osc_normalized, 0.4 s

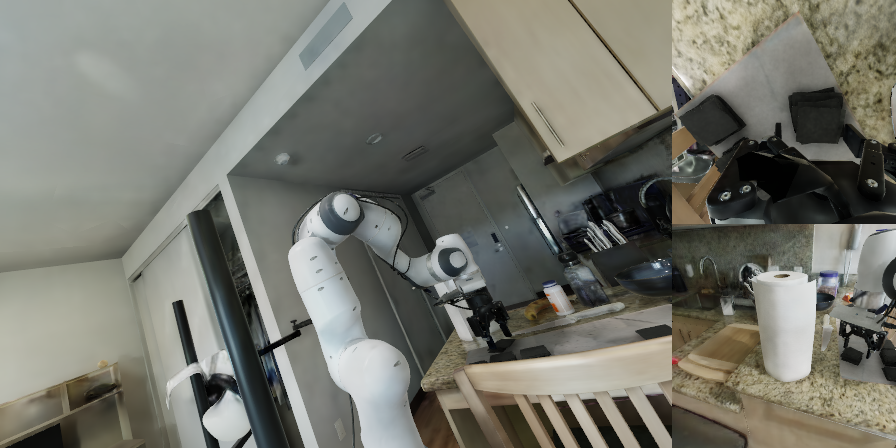R 466 99 25, -2 -1 -100, 100 5 -2, 75. Camera -203 -599 346, 41 89 22, 87 -31 -38

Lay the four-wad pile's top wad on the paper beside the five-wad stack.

[0.001, -0.002, 0.002, 0.000, -0.005, 0.003, -0.66]
